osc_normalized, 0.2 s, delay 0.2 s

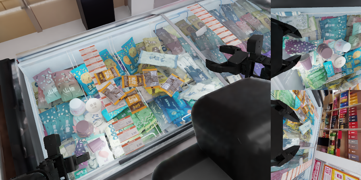R 390 -318 160, 89 25 -38, 28 -96 4, 94. L 310 345 -101, 30 -31 -90, -22 -94 25, 72. Camera 55 204 757, 46 -23 -86, -45 -89 0

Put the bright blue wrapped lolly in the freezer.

[0.114, 0.079, -0.036, -0.103, 0.134, 0.041, -1.00, -0.010, 0.010, 0.172, 0.000, -0.001, 0.000, -0.56]
